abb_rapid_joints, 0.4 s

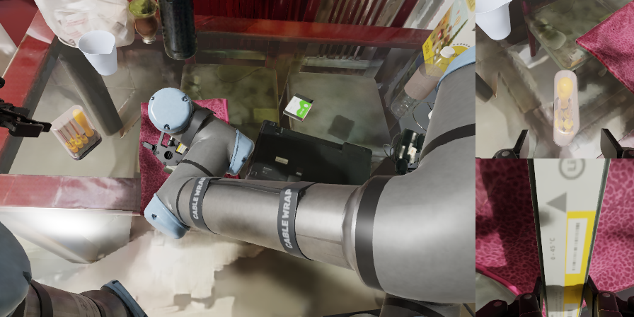R joints -35 -112 -110 -35 64 -98, 549 40 85, 47 -10 -88, 47 87 15, 41. L joints -49 -90 -122 -51 56 77, 537 393 183, 45 -36 -82, -63 -78 -1, 70. Camera 67 14 762, 50 -10 -86, -11 -99 6
T_ROB_R: MoveAbsJ [-35.5,-112.1,-110.3,-35.4,64.0,-97.8], vmax, fine, tool0;
T_ROB_R: g_MoveTo 40.9;
T_ROB_L: MoveAbsJ [-49.0,-90.5,-121.5,-50.8,55.7,77.4], vmax, fine, tool0;
T_ROB_L: g_MoveTo 70.0;

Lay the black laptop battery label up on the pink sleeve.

T_ROB_R: MoveAbsJ [-34.0,-115.1,-107.3,-40.8,61.6,-105.1], vmax, fine, tool0;
T_ROB_R: g_MoveTo 1.3;
T_ROB_L: g_MoveTo 69.5;
